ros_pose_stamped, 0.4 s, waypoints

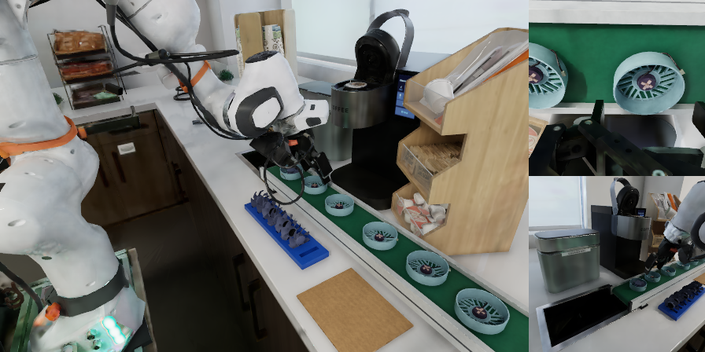R 553 -1 82, 38 -2 -92, 7 100 0, 79. Camera 95 -566 488, 41 77 -48, 85 -52 -10
pose: {position: {x: 0.5532, y: -0.0008, z: 0.0818}, orientation: {x: 0.033, y: 0.980, z: -0.004, w: 0.194}}
gripper: {position: 0.0793}

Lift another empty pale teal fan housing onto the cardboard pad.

pose: {position: {x: 0.5449, y: 0.0002, z: 0.0586}, orientation: {x: 0.032, y: 0.984, z: -0.006, w: 0.173}}
gripper: {position: 0.0788}
